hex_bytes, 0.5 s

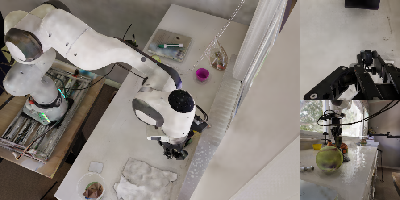R 70 932 356, -3 100 -3, 71 0 -70, 26. Camera 1009, 0 85 53, 100 0 0

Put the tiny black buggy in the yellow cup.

93F6D25A07786863AEFEA
